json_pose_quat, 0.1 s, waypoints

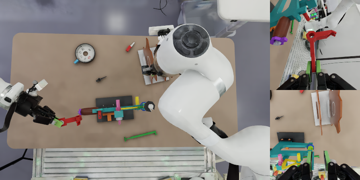R 598 -116 332, 0 0 -100, 14 -99 -1, 25. L 409 262 234, -49 -83 -26, -28 -13 95, 7. Camera 476 10 1020, 8 -6 -99, 0 -100 6
{"right": {"position": [0.598, -0.116, 0.332], "rotation": [0.003, -0.998, -0.068, 0.002], "gripper": 0.025}, "left": {"position": [0.409, 0.262, 0.234], "rotation": [0.597, 0.745, -0.276, -0.111], "gripper": 0.007}}

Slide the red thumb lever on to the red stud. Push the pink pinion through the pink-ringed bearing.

{"right": {"position": [0.598, -0.116, 0.333]}, "left": {"position": [0.390, 0.244, 0.235], "rotation": [0.607, 0.736, -0.259, -0.150], "gripper": 0.000}}
